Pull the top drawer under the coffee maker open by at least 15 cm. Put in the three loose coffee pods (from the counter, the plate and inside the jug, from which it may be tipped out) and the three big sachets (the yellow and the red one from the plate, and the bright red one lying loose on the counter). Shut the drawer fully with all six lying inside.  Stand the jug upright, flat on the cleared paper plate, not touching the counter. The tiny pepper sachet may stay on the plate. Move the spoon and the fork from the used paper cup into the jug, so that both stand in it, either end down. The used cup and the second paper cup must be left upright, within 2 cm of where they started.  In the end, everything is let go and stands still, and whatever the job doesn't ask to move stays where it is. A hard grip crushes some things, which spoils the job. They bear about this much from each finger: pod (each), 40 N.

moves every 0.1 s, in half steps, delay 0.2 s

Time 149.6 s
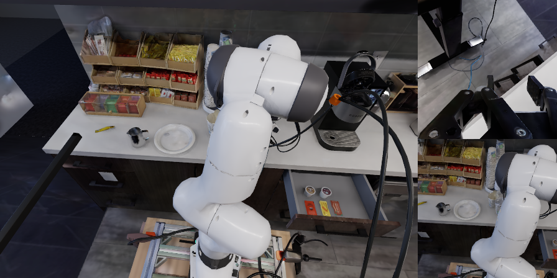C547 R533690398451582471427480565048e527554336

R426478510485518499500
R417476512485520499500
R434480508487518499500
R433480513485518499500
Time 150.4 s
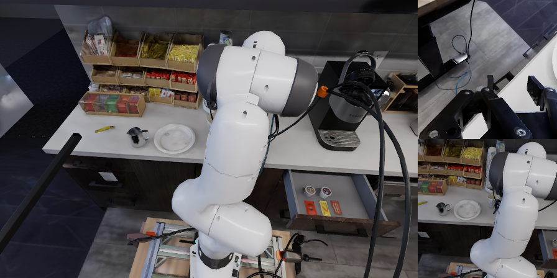C547 R511685403443577470435481574048e523554337

R430486526484518500500
R421488530482520502500
R436492526484516500500
R433498529484516500500
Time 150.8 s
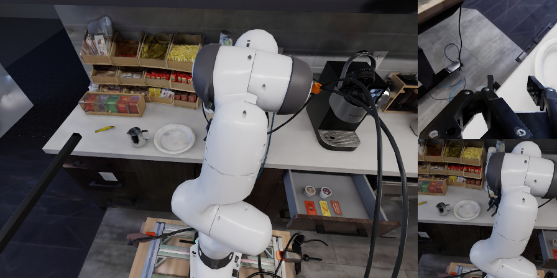C547 R499681407439573471441482579048e521554338

R430500534482518500500
R421502538482518502500
R436504532484516500500
R434506535484516500500
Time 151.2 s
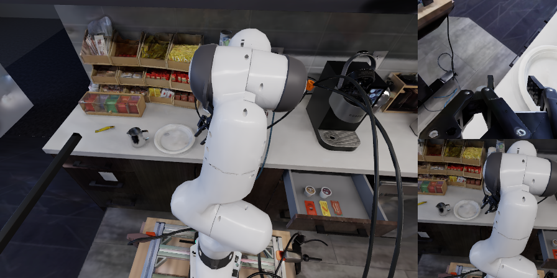C547 R488679411435570471446483582048e520554340

R432508540484516500500
R423510546484518500500
R438512540485516498500
R434518543485516498500
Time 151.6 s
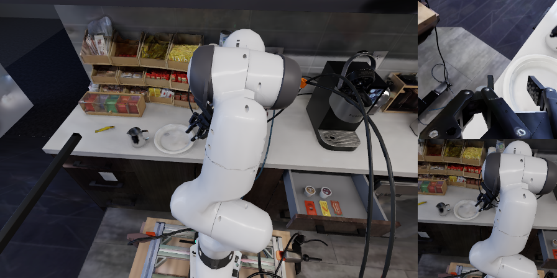C547 R478678415431567471449485585048e519556343

R432520548485518498500
R423520554485520499500
R439522546487516497500
R437524546485516498500
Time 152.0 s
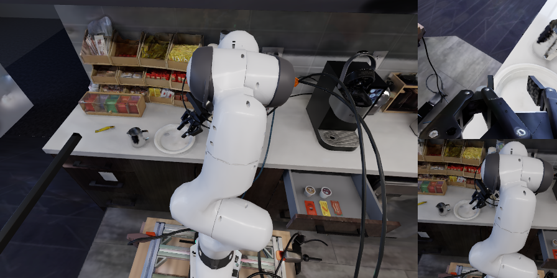C547 R466677421427562471454487588048e518559347

R434526551485518498500
R424528558484520500500
R438528548485516498500
R434530549485516498500
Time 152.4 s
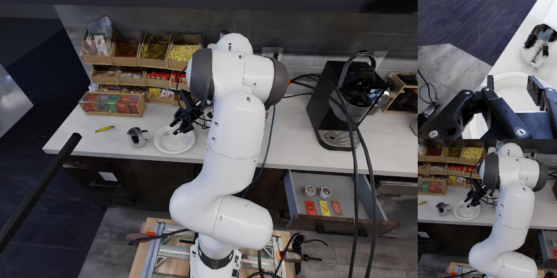C547 R455678426424559473459489591048e517562352

R433532554485518498500
R424534560483520498500
R438532550485516498500
R442540547485516498495
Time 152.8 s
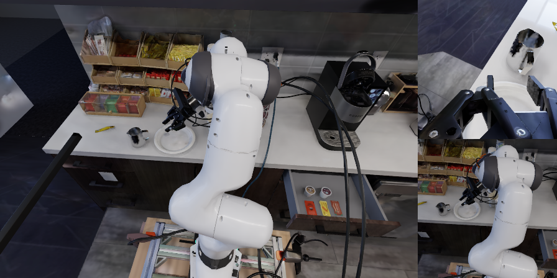C547 R445679432421556474464492593048e516567357

R449544542487514497495
R454544538487514497500
R457544535486514495500
R465540531486514495500
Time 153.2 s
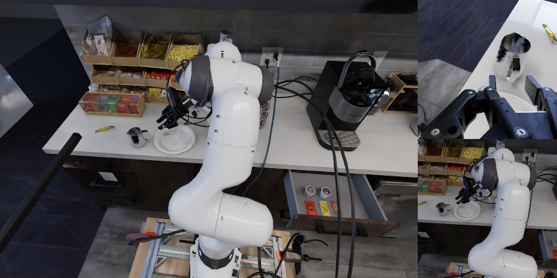C547 R437681438419553476468494594043e515572363

R471536526488512495500
R478534520490510494500
R483536515492508492500
R484536510492508492500
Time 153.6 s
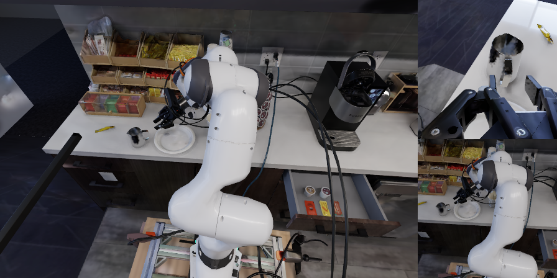C547 R432684441417551476470495595043e514576366

R485538508492508492500
R485538508492508492500
R487536507492508492500
R492532508492508492500
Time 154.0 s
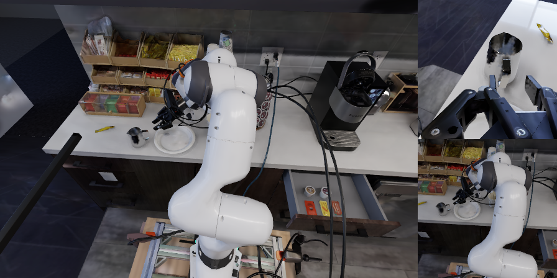C547 R430686441417550476470496595043e513577367

R494528508494508491500
R496524507494508491500
R496522507494506491500
R497522505494506491500
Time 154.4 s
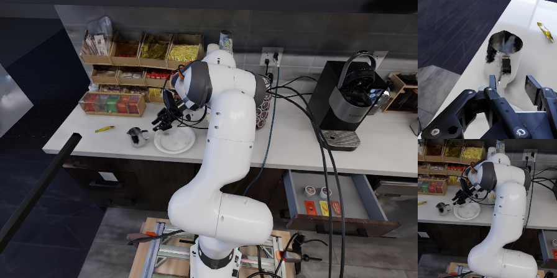C547 R429688441417550477471496596043e513579368

R497522505494506491500
R499520502494506491500
R500516502494504493500
R502510501497502495500
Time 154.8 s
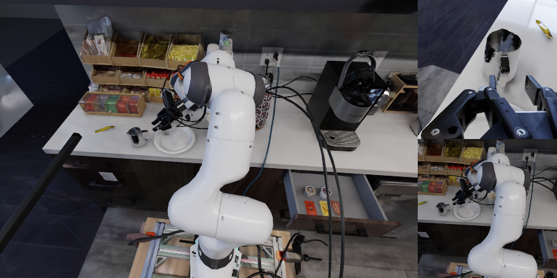C547 R428689442417551478472497596043e512579369

R504504501
R506502500
R506500499
R504500499
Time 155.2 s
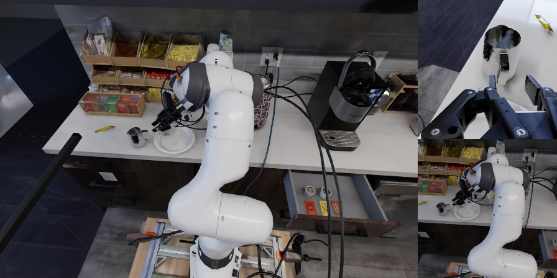C547 R428690442418552478474500597043e512579369

hold
hold
R501498496
hold
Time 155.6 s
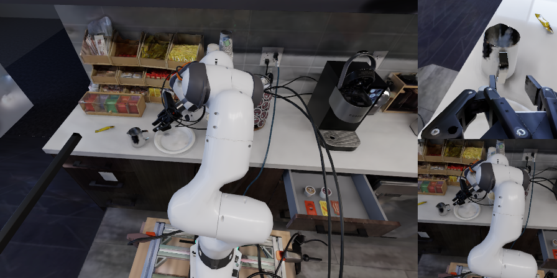C547 R428691443418553478474500597043e512579369

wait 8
R482508492
R468518489
R466520488
R463528491
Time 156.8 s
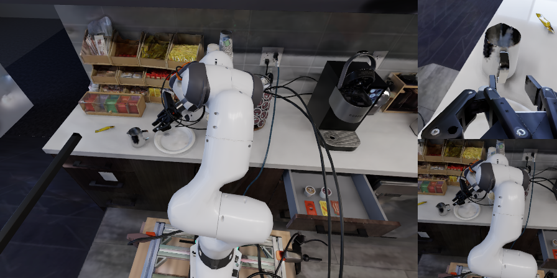C547 R428691442418553478473500596043e511579369

R466530494
R467530498
R469528501
R474524504
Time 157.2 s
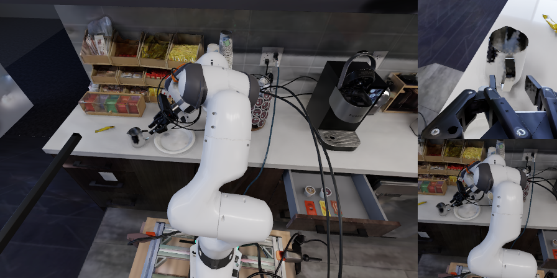C547 R423693439419554476471501596043e509580370

R479520507501506504500
R480518509501506504500
R480516509501506504500
R476518510501506504500
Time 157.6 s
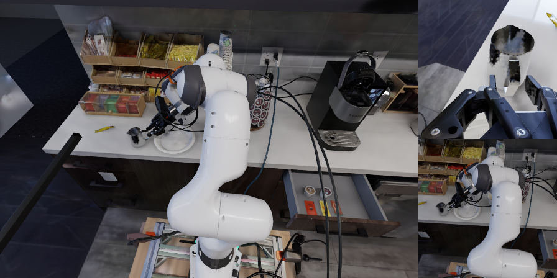C547 R421695438420554475471501596043e508581370

R476516510503506503500
R478514512503506503500
R483512515503506503500
R487510516501506504500
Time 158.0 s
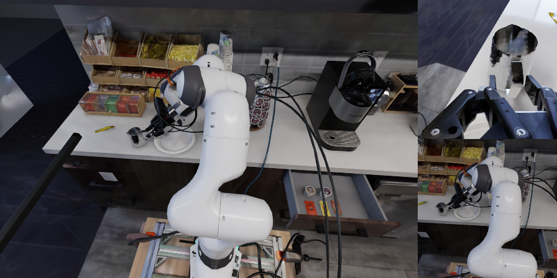C547 R419696437420554475471501596043e508582371

R489508515501508506500
R491508515501506504460
R492506510503504503460
R495502505503500503460
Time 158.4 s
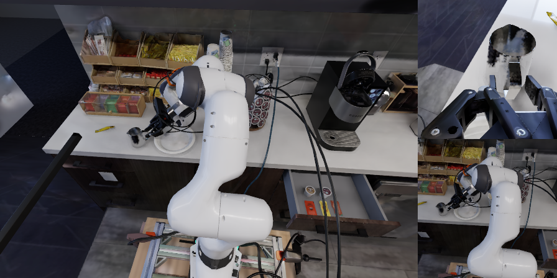C547 R418697438419554476472501596043e507583371

R499500502503498503468
R500498500502498501477
R502498500502498501485
R502498500500500502485
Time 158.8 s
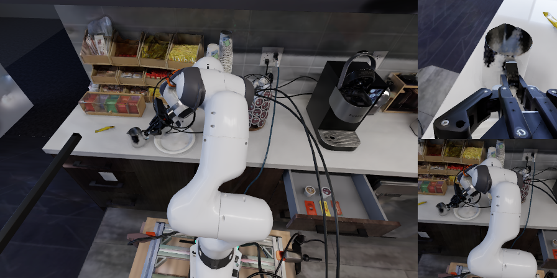C547 R417698439418553478474501597015e507584372

R502498500500500500485
R503498497
R503498497
R503498497
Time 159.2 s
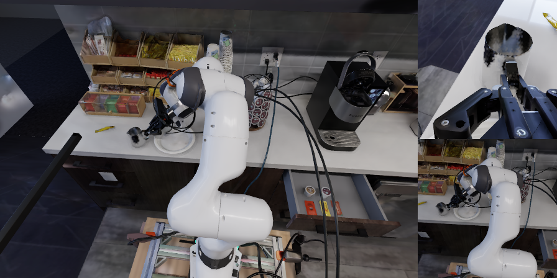C547 R417698439418553478474500596015e507583372

R503498497
R501498498
R501498498
R501498496
R501498496
R501498496
R501498496
R501498496
R501498496
R501472496
R501444496
R532414486500500498490
R561390472499502496490
R589406461498506492490
R601430452496508491490
R604456445496508491490
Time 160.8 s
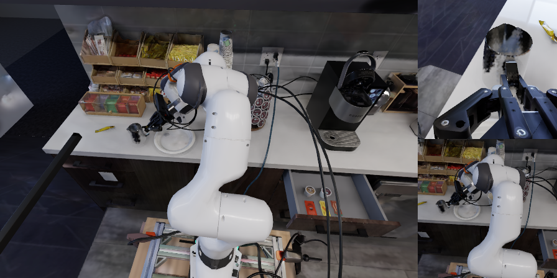C547 R420689439418553479473497596015e509578368

R579474452496506493490
R575480453497506495490
R578480456499504494490
R586478456500504494490
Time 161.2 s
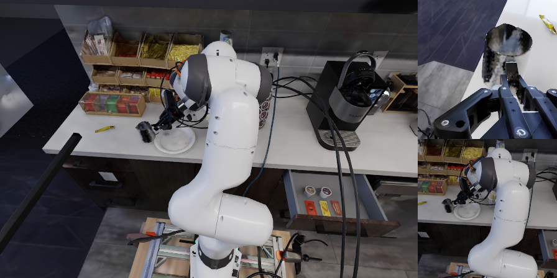C547 R434683434420556481477500597015e513568359

R573478463501504496490
R575476463503504495490
R579476460503504495490
R586476458503504495490
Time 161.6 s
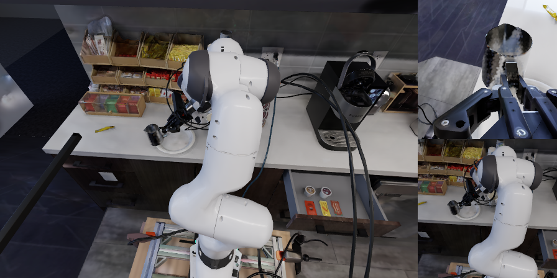C547 R446683430421559483480501598015e515563354

R571476464
R574478465501504496490
R577478462502504493490
R585480460502504493490
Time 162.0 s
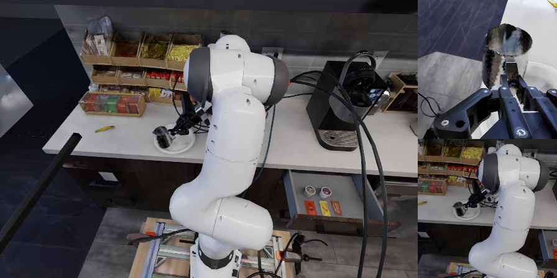C547 R456683425422561486482500598015e516559349

R571480464503502495490
R577482462502500493490
R581484459500498492490
R590484457500498490490
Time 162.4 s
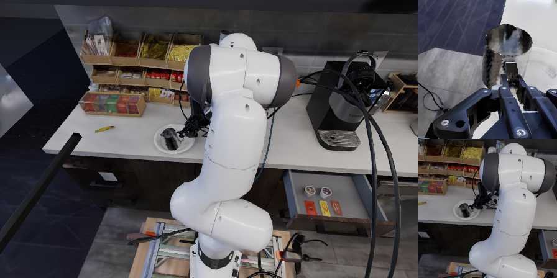C547 R468682421423563490486500599015e518556343

R575484463500498492490
R577484462502498491490
R579486462501498489490
R588488457501498489490
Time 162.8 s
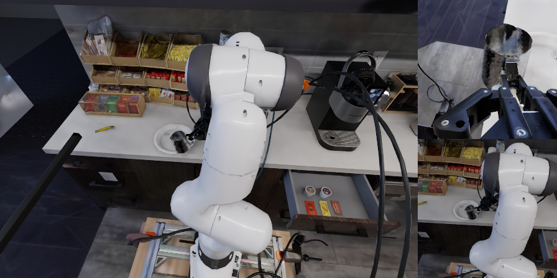C547 R478682417425566490488501599015e518554339

R573486463500498492490
R577488462500498492490
R579490462500498490490
R589492459500498490490
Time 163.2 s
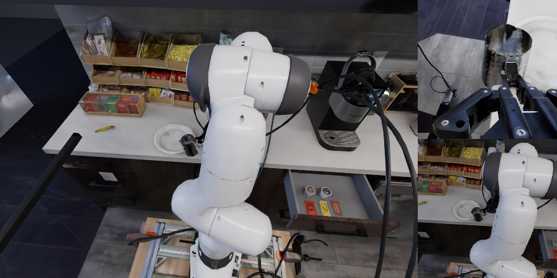C547 R491682412428569492489501599015e519552334

R574490465500496492490
R576490465500498492490
R580492464501498489490
R587494460501498489490
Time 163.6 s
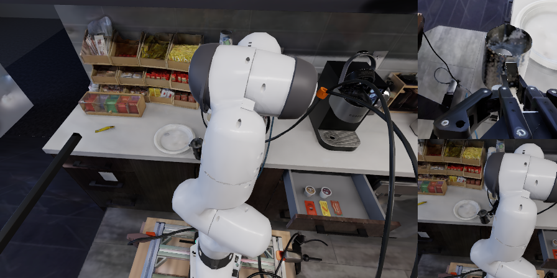C547 R502683407431572493491501600015e520551331

R574492465502498491490
R578494466500498492490
R581496468500498490490
R590496465500498490490
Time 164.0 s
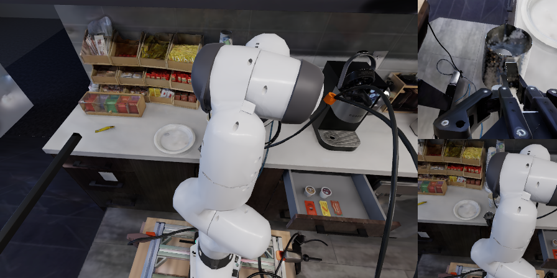C547 R513684403434575494492501600015e522550329

R575494471500498492490
R580494472500498492490
R583496471500496492490
R592498471500496492490
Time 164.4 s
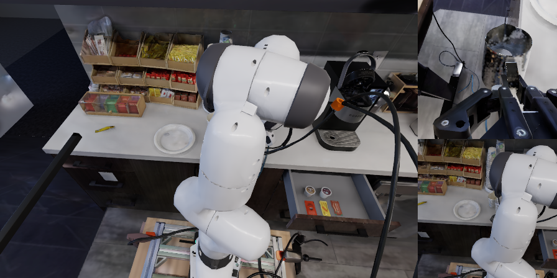C547 R524686399437578494493502600015e523550328

R579496478500496492490
R584496481500498494490
R589498484500498492490
R601500483500498492490
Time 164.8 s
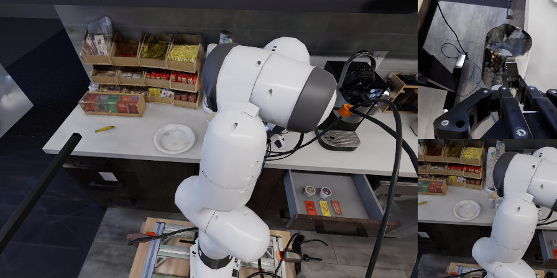C547 R536687394440580495494502600015e526550326

R587502487500496494490
R590506488500496494490
R594508487499496494490
R603510485499496494490
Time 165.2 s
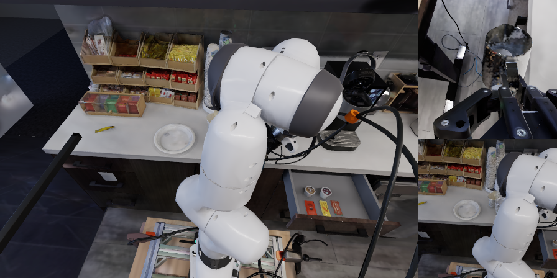C547 R547687390443582497495501600015e528550326

R590508490499496494490
R594510489499498494490
R598510488498498490490
R608512486497498488490
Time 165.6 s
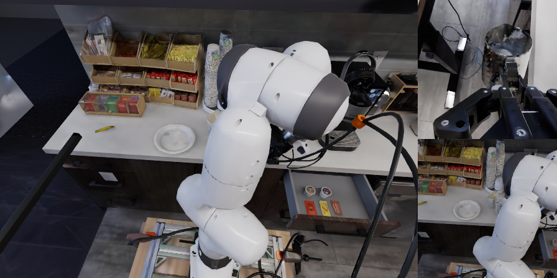C547 R557689387446584497496501600015e531551326

R592510489498498490490
R596512489499498488490
R602514489499498486490
R612516487498498484490
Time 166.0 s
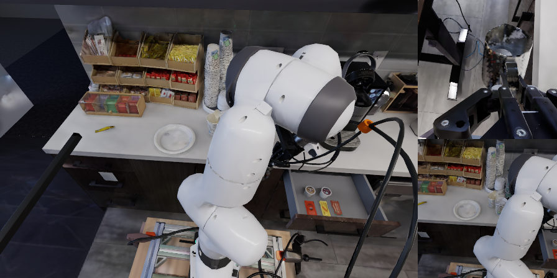C547 R569690384449586498498501600015e535553327

R598512490499498486490
R600514489499498486490
R604514489499498486490
R614516486498498484490
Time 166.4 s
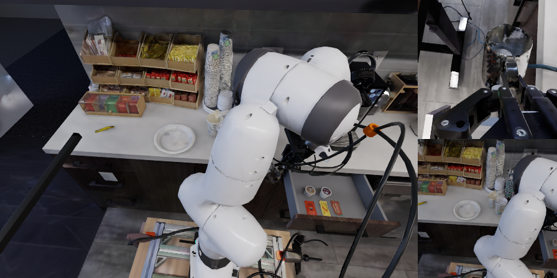C547 R581691382454589499500501600015e538554328

R600514488497498486490
R604514487497498486490
R608516488497498486490
R616516486499498486490
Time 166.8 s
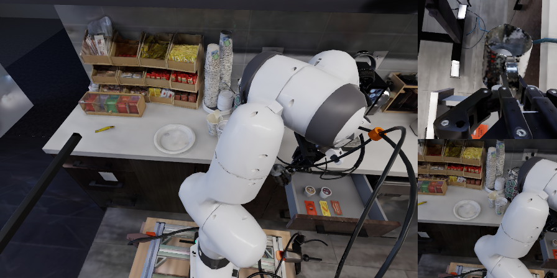C547 R592693379459591500502501600015e542556328

R600514489499498488490
R604516487497498486490
R608516486497498486490
R618516485496496484490
